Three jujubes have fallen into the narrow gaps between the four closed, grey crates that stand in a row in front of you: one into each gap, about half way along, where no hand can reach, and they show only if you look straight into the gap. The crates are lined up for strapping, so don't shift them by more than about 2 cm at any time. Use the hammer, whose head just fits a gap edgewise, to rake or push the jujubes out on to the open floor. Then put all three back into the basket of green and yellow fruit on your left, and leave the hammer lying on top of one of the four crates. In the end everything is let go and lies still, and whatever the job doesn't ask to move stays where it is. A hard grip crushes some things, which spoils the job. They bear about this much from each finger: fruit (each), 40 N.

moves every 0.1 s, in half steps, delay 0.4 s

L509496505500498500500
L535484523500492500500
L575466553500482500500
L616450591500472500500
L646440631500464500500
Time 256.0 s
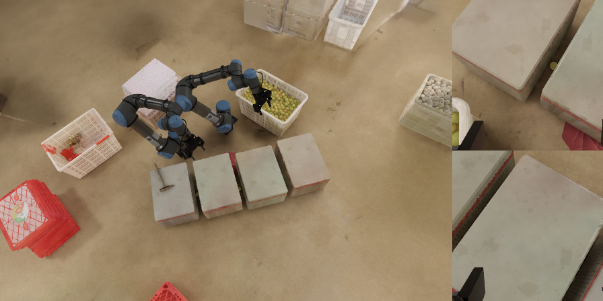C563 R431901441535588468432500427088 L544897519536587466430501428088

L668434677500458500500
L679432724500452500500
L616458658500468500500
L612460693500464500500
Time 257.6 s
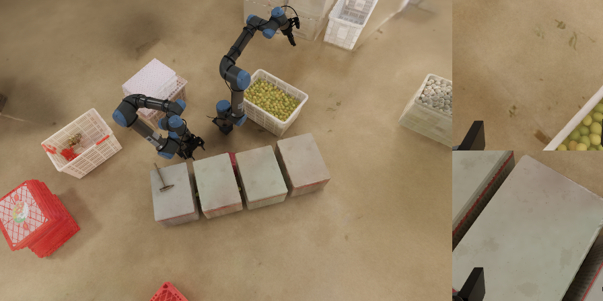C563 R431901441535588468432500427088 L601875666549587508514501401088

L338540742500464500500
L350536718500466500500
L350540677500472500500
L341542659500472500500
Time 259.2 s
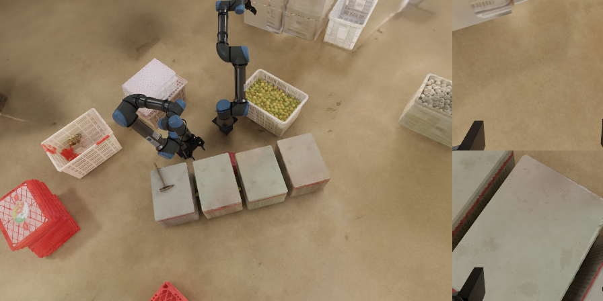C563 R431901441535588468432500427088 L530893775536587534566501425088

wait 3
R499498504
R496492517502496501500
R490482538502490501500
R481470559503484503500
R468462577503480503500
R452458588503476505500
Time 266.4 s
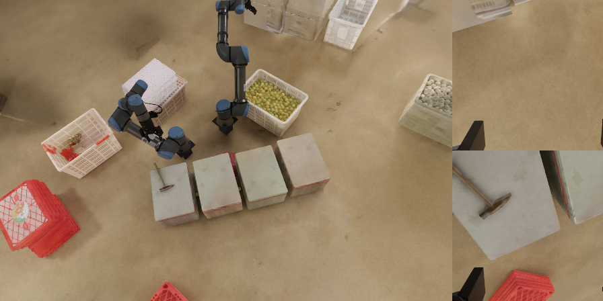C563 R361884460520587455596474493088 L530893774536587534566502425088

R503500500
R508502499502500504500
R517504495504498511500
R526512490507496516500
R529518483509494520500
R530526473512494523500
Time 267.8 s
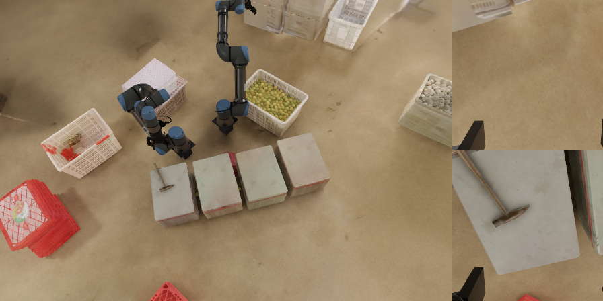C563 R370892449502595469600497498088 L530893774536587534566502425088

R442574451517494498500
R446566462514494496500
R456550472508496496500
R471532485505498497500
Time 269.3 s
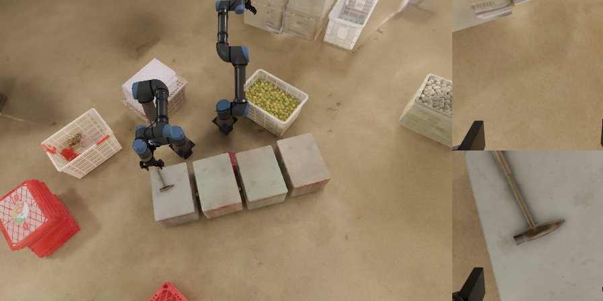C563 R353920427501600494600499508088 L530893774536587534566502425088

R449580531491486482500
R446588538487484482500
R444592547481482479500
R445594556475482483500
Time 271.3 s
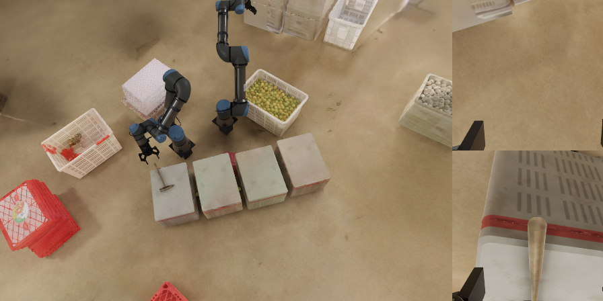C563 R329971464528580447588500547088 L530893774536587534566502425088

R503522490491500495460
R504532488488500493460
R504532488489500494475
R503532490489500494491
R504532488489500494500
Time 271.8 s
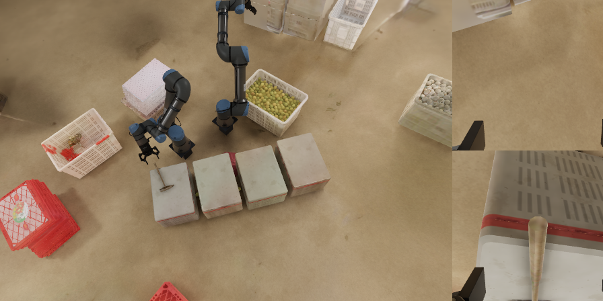C563 R329972463529579446588500547078 L530893774536587534566502425088

R505528491489500494500
R504520495494500495487
R501512498497500497487
R500506500500500500478
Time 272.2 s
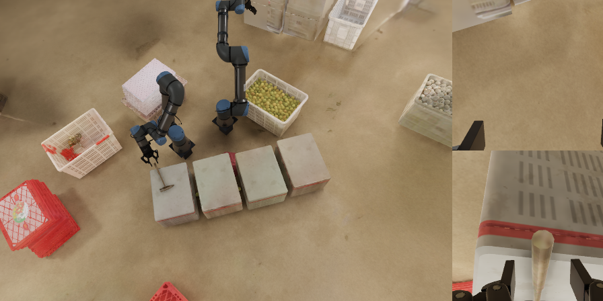C563 R330977461532574440588501547044 L530893774536587534566502425088

R500502500500500500490
R502500501500500500486
R502500501500500500495
R500498500500500500479
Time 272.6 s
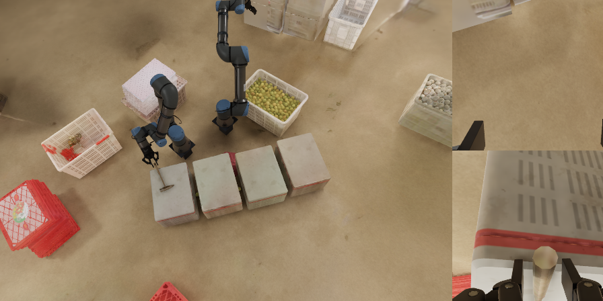C563 R330980460534571438588500547031 L530893774536587534566502425088

R500498500500500500483
R500498500500500500483
R500496500500500500483
R499484502
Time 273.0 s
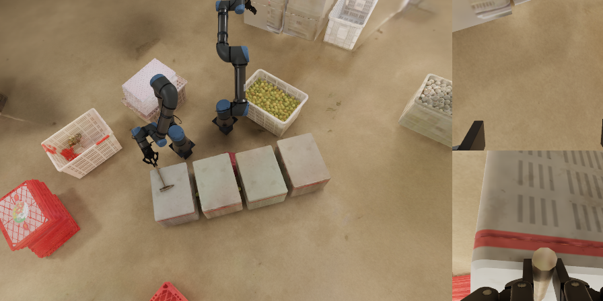C563 R331981460534570437588500547017 L530893774536587534566502425088

R499474502
R497464500
R497464500
R497464500
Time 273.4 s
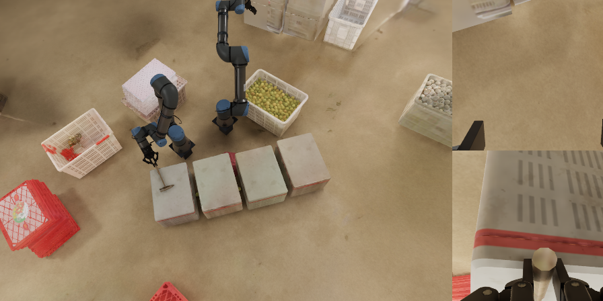C563 R331980460533571437588500547017 L530893774536587534566502425088

R499466502
R499466502
R499472502
R498470499
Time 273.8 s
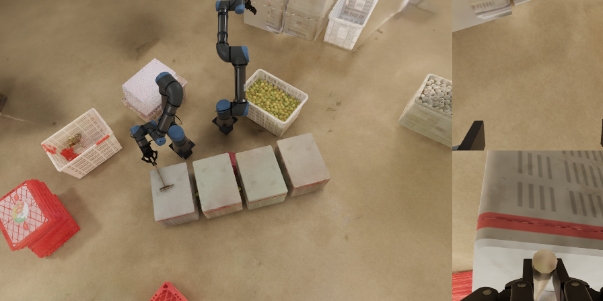C563 R330975460534571438588500547017 L530893774536587534566502425088

R501470496
R502464494
R504466495
R502464494
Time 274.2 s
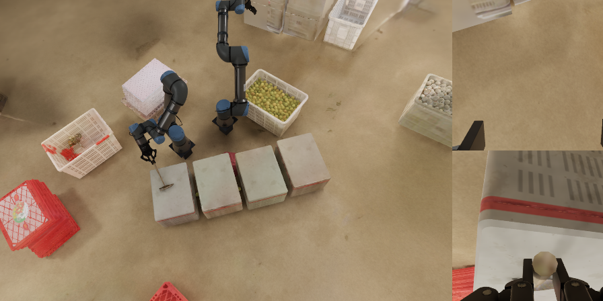C563 R330970461534571438588500547017 L530893774536587534566502425088

R502466494
R502466494
R503468497
R503468493502500501490
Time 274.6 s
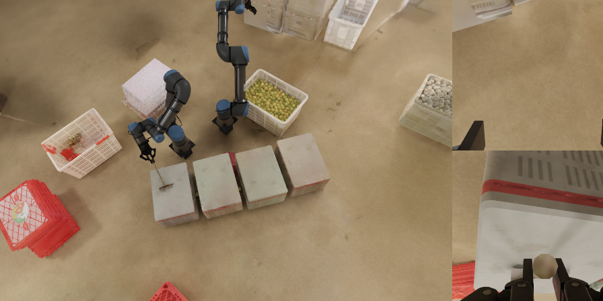C563 R331964460534571438588500547017 L530893774536587534566502425088

R506468489503500503490
R506468487506500502490
R504468488
R504468488504500501490
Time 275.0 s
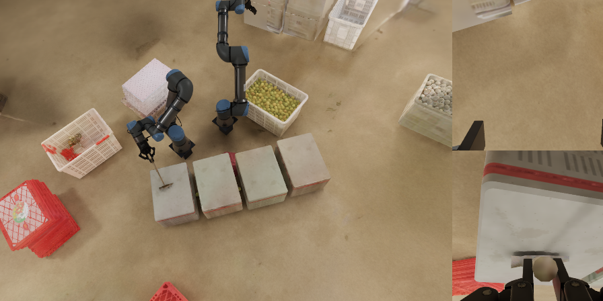C563 R331958459534571438588500547017 L530893774536587534566502425088

R507468488503500503490
R506472489
R507474488509500505490
R507474488512500507490
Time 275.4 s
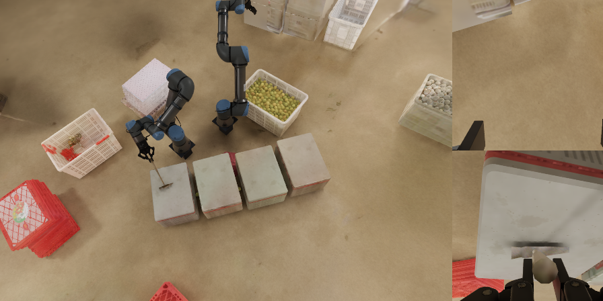C563 R332953457533573440588500547017 L530893774536587534566502425088

R508470483517500508490
R507472485515500510490
R508472483517500508490
R507480488511500506490
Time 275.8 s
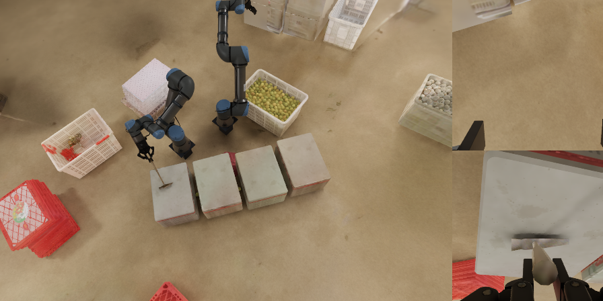C563 R333948455531576442588500547017 L530893774536587534566502425088

R507482488511500506490
R508480486512500507490
R509474482518500509490
R509474482518500509490
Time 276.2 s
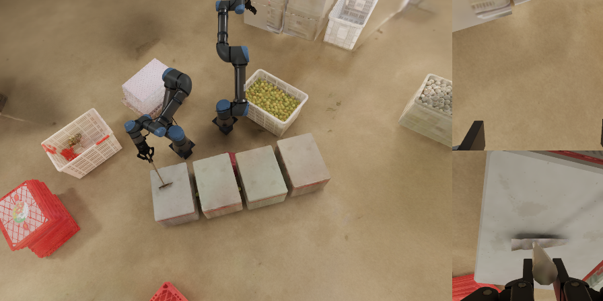C563 R334943452527583450588500547017 L530893774536587534566502425088

R509476482517500508490
R511478480517500508490
R512478479517500508490
R513478477518500509490
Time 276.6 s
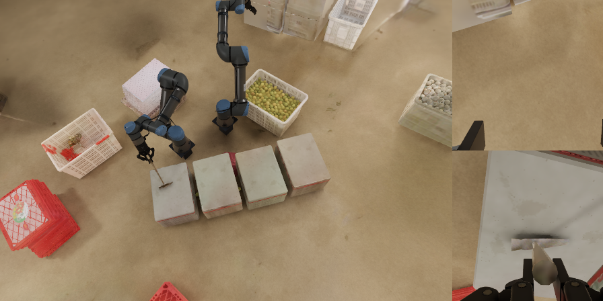C563 R336939450523588458588500547017 L530893774536587534566502425088

R512478479518500509490
R511480480517500508490
R511482480515500510490
R510482478515500510490
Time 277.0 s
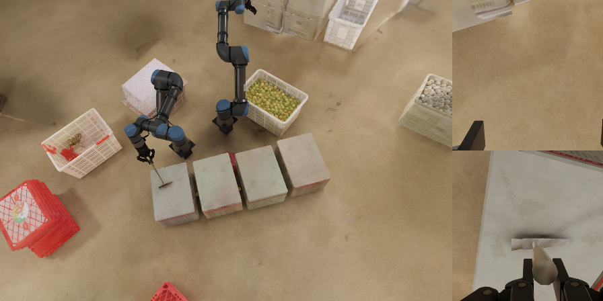C563 R338935446518593467588500547017 L530893774536587534566502425088

R513482474518500509490
R513482474518500509490
R512484479517500508490
R511482480517500508490
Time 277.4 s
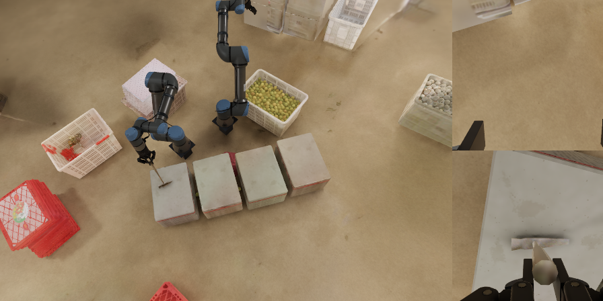C563 R340932443512596477588500547017 L530893774536587534566502425088

R512482479518500509490
R513480477520500511490
R512482476520500511490
R508486483515500507490
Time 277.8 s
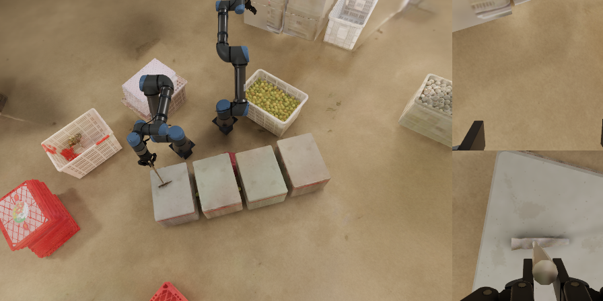C563 R342929439507599487588500547017 L530893774536587534566502425088

R506482487517500508490
R505476491520500511490
R506470489523500513490
R506470489523500513490
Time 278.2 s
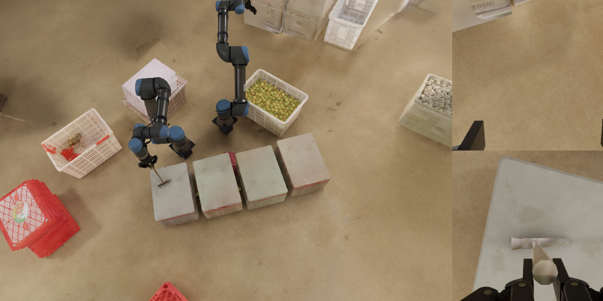C563 R344926435501600499588500548017 L530893774536587534566502425088

R505470491523500513490
R506468489523500513490
R504482495515500507490
R503492497507500503490
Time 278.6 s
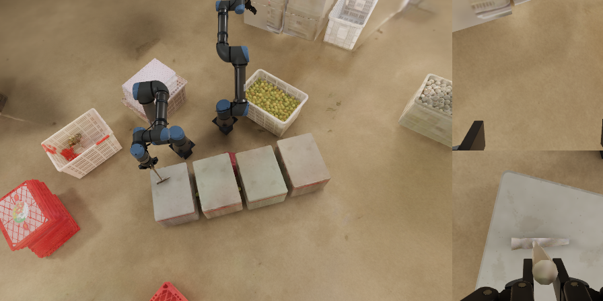C563 R345922433495599510588500548017 L530893774536587534566502425088

hold
hold
hold
hold
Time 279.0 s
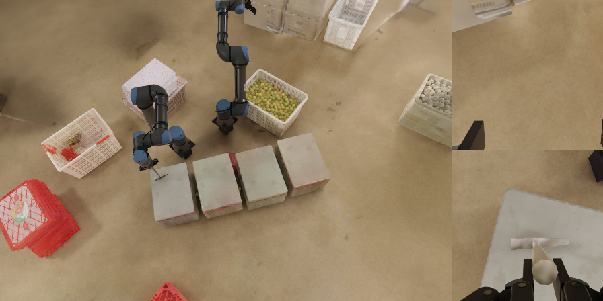C563 R346917431488597522588500548017 L530893774536587534566502425088

R501498498
R504500495497504500490
R509502492496510502490
R514504486494516501490
R521504484494522501490
R526506477492526501490
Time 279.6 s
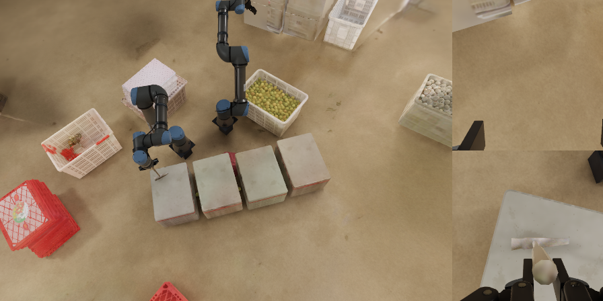C563 R346917431488597523588500547017 L530893774536587534566502425088

R531506474490530502490
R535506472490534502490
R539508470492538501490
R544508468490542500490
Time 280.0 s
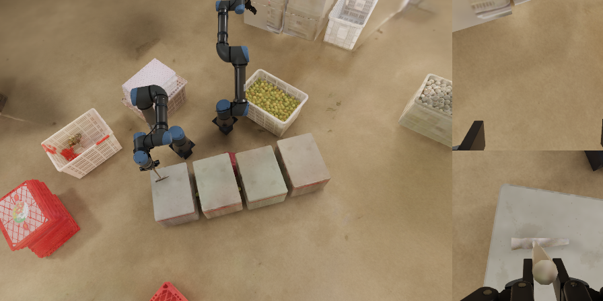C563 R349918429489597521593502538017 L530893774536587534566502425088

R546508465488544498490
R550508466488546498490
R553508466491548498490
R556508466493550497490
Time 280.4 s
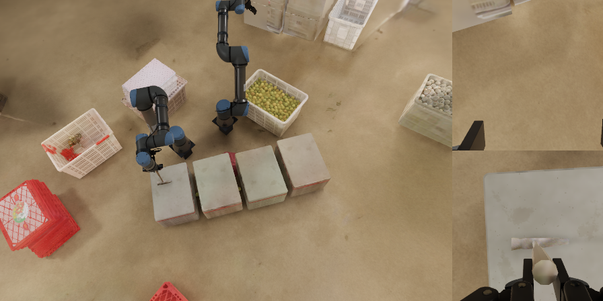C563 R354919425492598518598505520017 L530893774536587534566502425088

R559508465493552497490
R562506465491552495490
R563506466494552495490
R564506469495552493490
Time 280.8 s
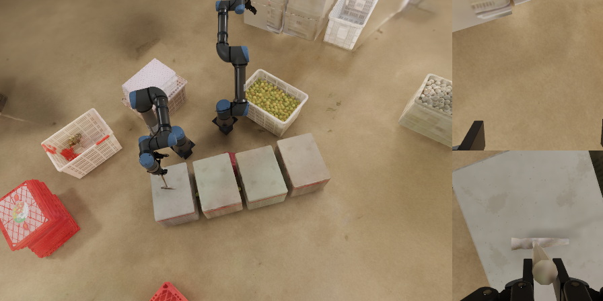C563 R364920418497599512599504487017 L530893774536587534566502425088

R562504471496554492490
R564502472496552492490
R561504475499552492490
R563504479499548492490
